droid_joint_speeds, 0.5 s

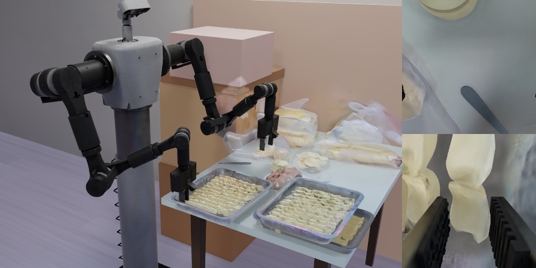R joints -76 96 61 -103 2 117 25, 369 -118 40, 0 0 -100, 9 -100 0, 24. L joints -110 -92 102 -109 -5 131 -14, 473 420 122, -3 -1 -100, -3 -100 1, 80. Camera 1325 -1425 912, -52 78 -34, 83 56 0

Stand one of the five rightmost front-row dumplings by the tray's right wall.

[0.02, -0.02, -0.03, 0.03, 0.05, -0.03, 0.05, 0.70, 0.00, 0.00, 0.00, 0.00, 0.00, 0.00, 0.00, 0.00]
